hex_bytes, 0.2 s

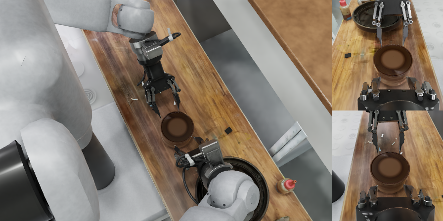R 55 930 276, -29 75 59, 90 1 43, 58. L 9 927 370, 29 75 -59, -90 0 -44, 58. Camera 995, 0 93 38, 100 0 0

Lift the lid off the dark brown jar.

8668047918008008005898667FA78A8008008005A5
